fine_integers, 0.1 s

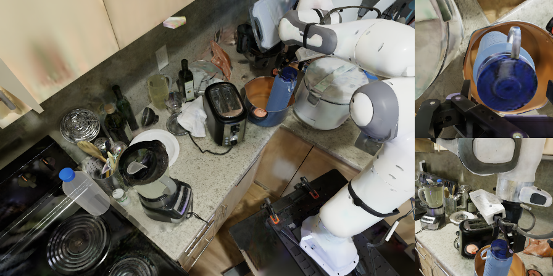R 545 -207 287, -1 -1 -100, 19 98 -1, 88. Camera 7 495 1032, 48 -27 -84, -50 -87 0
54526,-20748,28676,-2939,-31188,157,8800

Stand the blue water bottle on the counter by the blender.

55131,-20949,27263,-3012,-31231,48,8761
